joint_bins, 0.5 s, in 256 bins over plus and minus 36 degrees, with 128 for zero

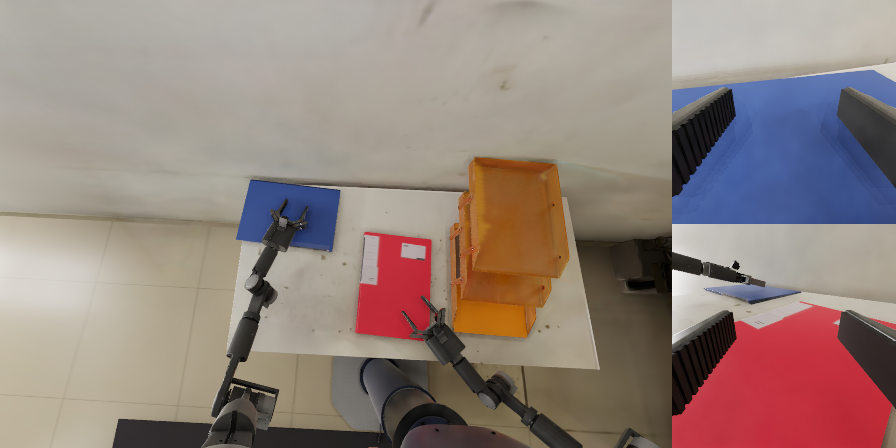R joints -108 72 45 -87 21 -26 -19, 328 -12 68, 78 62 -7, 62 -78 -1, 74. L joints -88 -79 102 -70 46 -11 -54, 671 390 31, 91 -30 -30, -31 -95 1, 74. Camera 265 226 1119, 29 2 -96, 4 -100 0

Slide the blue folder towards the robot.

128 128 128 128 128 128 128 255 127 125 125 132 128 125 132 254
